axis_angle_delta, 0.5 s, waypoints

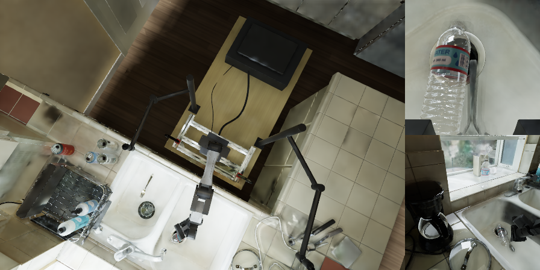R 520 99 -198, 53 -16 -83, -51 -84 -16, 28. Camera 136 -12 1233, -13 -7 -99, -46 89 0

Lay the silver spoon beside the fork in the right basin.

position: 1.5 -0.3 -2.6; rotation: -0.10 -0.27 -0.96 0.5; gripper: 2.9
